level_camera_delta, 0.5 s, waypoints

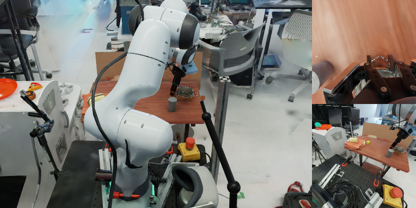R 91 818 1199, -22 97 5, 23 0 97, 36. Camera 845, 0 60 80, 100 0 0

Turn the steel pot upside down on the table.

R508503498499499499524
